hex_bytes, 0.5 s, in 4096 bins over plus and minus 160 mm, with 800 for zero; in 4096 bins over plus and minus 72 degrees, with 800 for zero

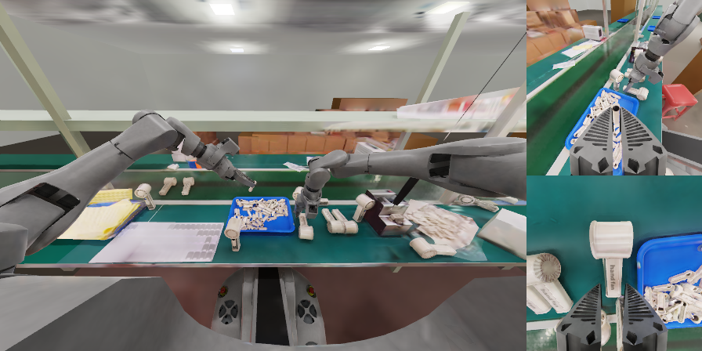R 211 568 563, 3 96 29, -99 0 12, 52. L -51 349 540, 66 71 27, 38 0 -92, 16. Base. Camera 601, 0 50 87, 100 0 0

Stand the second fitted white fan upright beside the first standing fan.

7F88048888007FE80492A800800800800800800FFF800800800
